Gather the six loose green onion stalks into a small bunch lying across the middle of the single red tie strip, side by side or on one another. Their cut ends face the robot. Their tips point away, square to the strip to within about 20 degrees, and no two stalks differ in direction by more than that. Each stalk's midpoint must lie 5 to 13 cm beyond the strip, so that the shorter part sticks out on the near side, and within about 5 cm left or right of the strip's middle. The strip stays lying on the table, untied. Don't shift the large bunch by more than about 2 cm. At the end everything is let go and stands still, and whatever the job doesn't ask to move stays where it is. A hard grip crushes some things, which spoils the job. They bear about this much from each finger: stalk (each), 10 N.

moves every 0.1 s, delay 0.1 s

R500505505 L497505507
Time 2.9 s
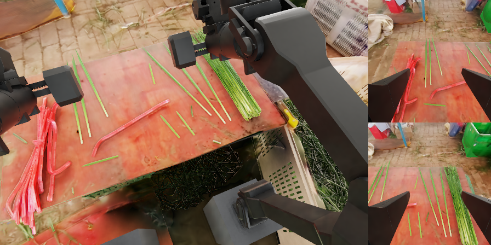C562 R509587348472563572593500536087 L424586312472566570592499538087

R500509511498499500500 L494508513499500499500
R500518520496498499500 L490516524497499498500
R501524525494498498500 L487521531497499497500
R500530529492497498500 L484528539496499496500
R500534532490496498500 L482532543494499494500
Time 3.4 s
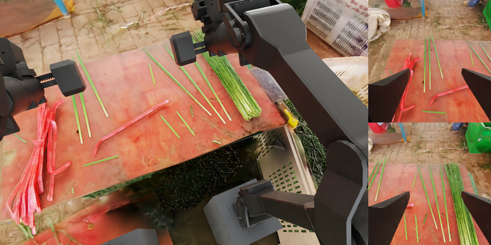C562 R510597357472569566592501538087 L419596324474570566592497539086

R500536532489495498500 L482535543492498493500
R500537531488495498500 L482536542492498493500
R500538528488495497500 L483537541493498493500
R500539526488495497500 L483538541493499493500
R501541524488495497500 L484540539493499493500
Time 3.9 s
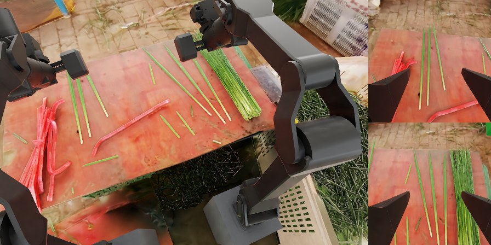C562 R510616372470583548589506545087 L410616345482581555590491542086

R500542522488495498500 L484542536492499494500
R500545519489495498500 L485546534493498494500
R500547516490496498500 L487547533494498495500
R500542511493497498500 L489543527496499496500
R501537508495498499500 L491538521497500498500
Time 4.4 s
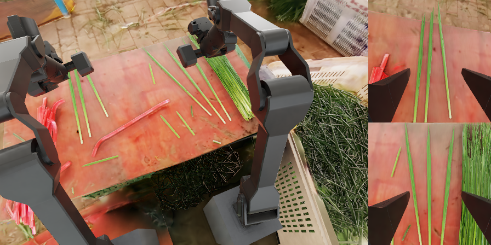C562 R510636380470590531586511550087 L404637359488588545588488546086

R500529505 L493530514
R500524503 L495525511
R500516501 L496516507
R500512500 L498509505
R499506500 L499503502
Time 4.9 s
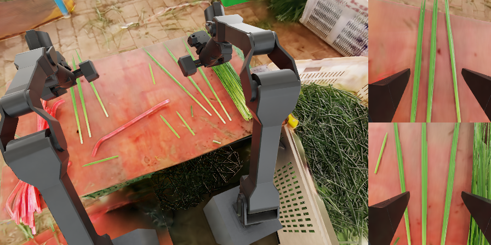C562 R510648382470591528585512551087 L402651365490590543588488546086

R500503499
hold
L499498501
hold
hold
hold
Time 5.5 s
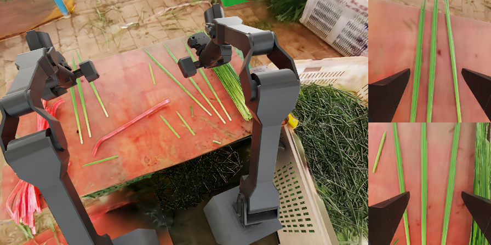C562 R510649382470591528585513551087 L401651365490589544588488546086

hold
R500501501 L500501500
R498503502 L498502500
R498504502 L498502499
R498504502 L496502500
R499503502 L496503500
R499503501 L498502500
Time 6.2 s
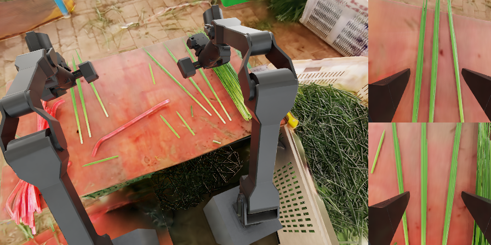C562 R510650383470591528585512551087 L400652365489590543588488546086

R499502501 L499501500
R500503501 L500502500
R499505500 L500503500
R500505500 L500503500
R500503500 L499502500
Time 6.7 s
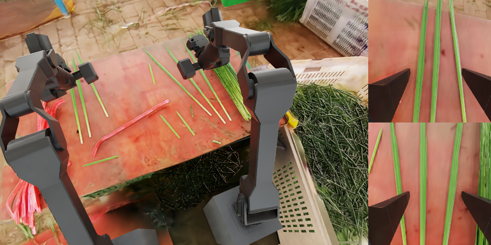C562 R509652383470591528585512551087 L400653365489590543588488546086

R500503500 L500503500
R500505499 L500504500
R500504500 L500504500
R500504500 L500504500
R500504500 L500504500
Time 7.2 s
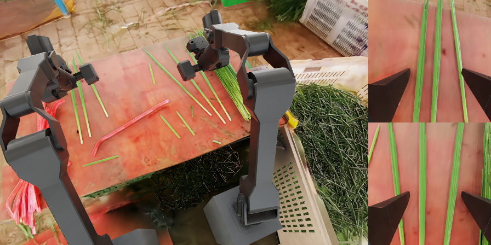C562 R509654383470591528585512551087 L400654365489589543588488546086

R500500500 L500500500
R500500500 L500500500
hold
hold
hold
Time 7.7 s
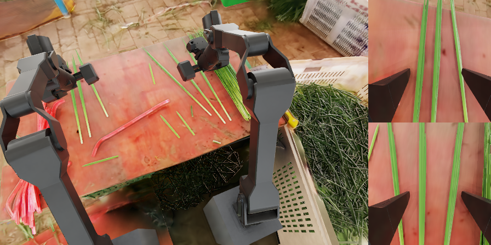C562 R509654383470591528585512551087 L400654365489589544588488546086

R493500496 L504501501
R487499492 L508500503
R482499490 L511499505
R483500490 L512500506
R483500490 L508502504499500503500
R484499491 L501503501497499506500
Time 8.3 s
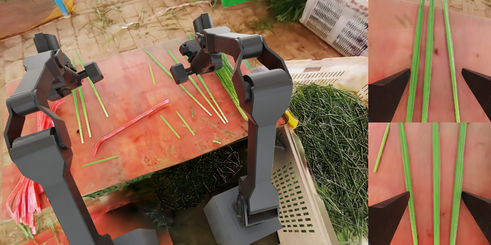C562 R502654379470591528585512551087 L404654367488589543588489546087

R489501494503500497500 L500503499496500507500
R497502498505500494500 L501502500497500506500
R501503500505500493500 L501501500498500504492
R501503500504500494500 L501501499499500501492
R500501500502500497492 L501500500500501500486
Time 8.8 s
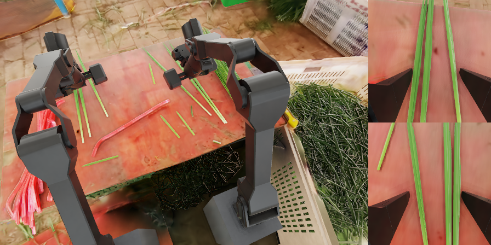C562 R499655377477592532586503552087 L404655367480590539589499546078

R500500500500500499492 L500500499500500500488
R500499500500500500487 L500499500500500500480
R500499500500500500488 L500501500500500500491
R499500500500500500480 L500499501501500500479
R500499500500500500490 L499500499500500500494
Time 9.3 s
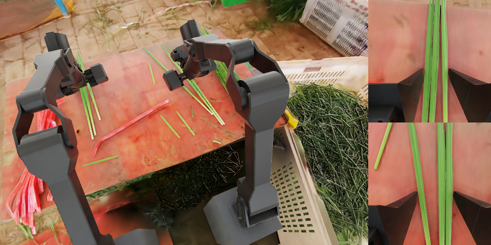C562 R500655377479592533586501552059 L404656367481590539589499546042

R500499501500500500481 L499500499500500500484
R500500501500500500494
R499500500500500500485 L500501500500500500495
hold
R500500500500500500495
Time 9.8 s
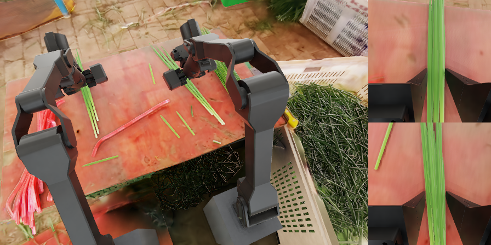C562 R500655377479592533586501552032 L404656367481590540589498546028

hold
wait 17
R500497500 L502492499
R500494500 L503484498
R499487500 L512473491
R499483500 L520469484500498500500
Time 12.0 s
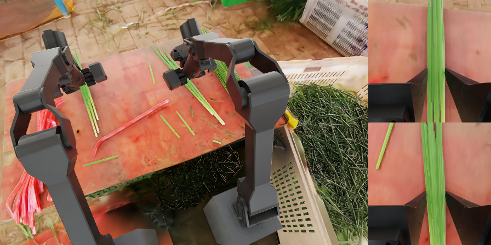C562 R500654377479592533586501552030 L405652366481590539589499546028

R497480500 L533475475500494500500
R495478498 L540484468500492500500
R491479496 L545497464500491500500
R488480494 L544505463500490500500
R487487493 L537513469500492500500
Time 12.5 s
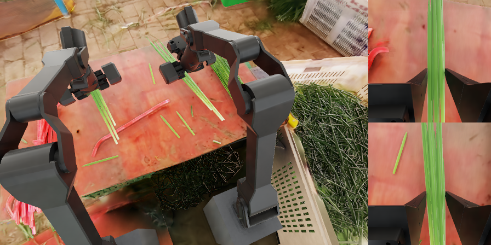C562 R497645375478592533585501552030 L423643352476590536583499556028

R487492493 L530517475501494500500
R489497494 L521519484
R492498496 L514519490
R494499497 L506514495
R496500498 L502510498
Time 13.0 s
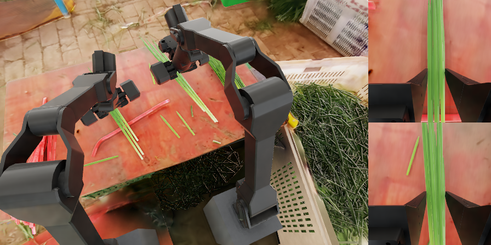C562 R491642372479592533585501552030 L435652342473590535579500561028

R498499499 L500503500
hold
hold
hold
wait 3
L500500501500500500513
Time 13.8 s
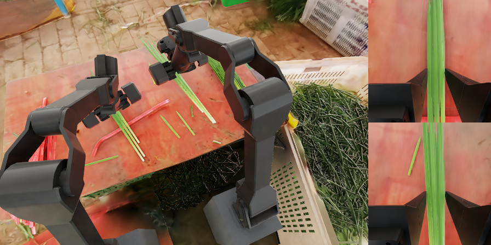C562 R491642372479592533585501552030 L436653342473590535579499561028

L500499500500500500513
L500497500500500500506
L500497500
L499489499
L498480499
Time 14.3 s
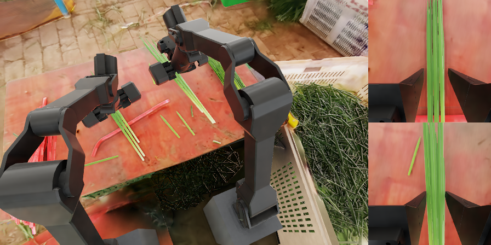C562 R491642372479592533585501552030 L435652342473590535579500561040

R493500496500499500500 L493469495
R486498493 L488461491
R476498487500498500500 L478459484500504500514
R469497482 L473461480499508500514
R461497478500497500500 L466467475499511500518
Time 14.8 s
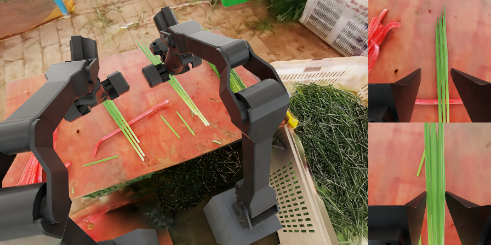C562 R484641368478592533584501554030 L429635337474590536581499559052

R456497475500497500500 L465473473500512500512
R454499474500496500500 L463479471500513500518
R454501474500496500500 L461482470499513500510
R455506475500497500500 L465486473499511499512
R456509475500498500500 L469489476500508500505
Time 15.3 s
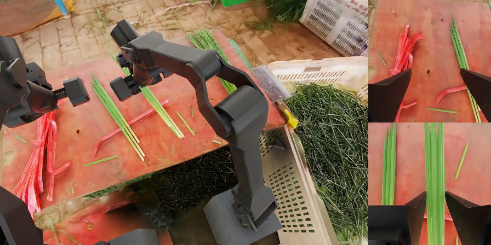C562 R462640355476592532581501559030 L410622324483590540591498541082

R462513478 L478493484501505500500
R469517482500498499500 L484496489500503500500
R480519490 L493498495
R488520494 L498500498
R495515498
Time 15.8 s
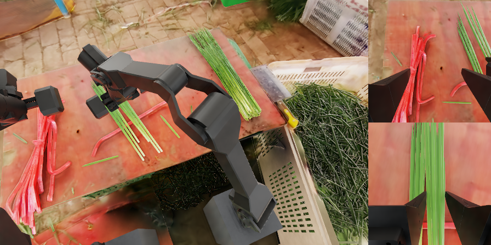C562 R446648346476592531579500561030 L401619317486590542593498536086

R499510499
R501506500
R501503500
hold
hold
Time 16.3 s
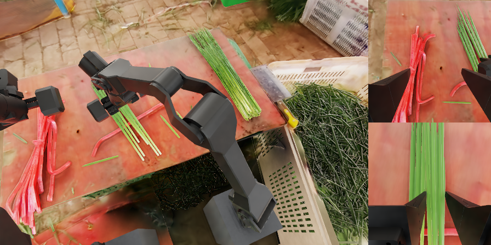C562 R446651346476592531579500561030 L401620317486590542593498536086

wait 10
R499500500500500500513
R499500500500500501513
R500498499500500500507
R500497500
R501488500
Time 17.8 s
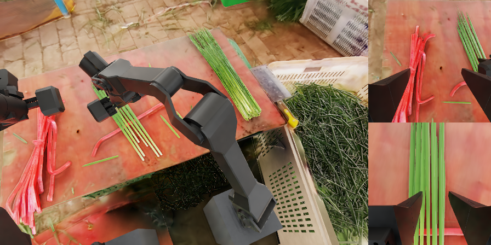C562 R446651346476592531579500561043 L401620317487590542593498536086

R501480501
R506468502500501501500
R510460502500502501500
R520456506501507501519
R527457509502511501519
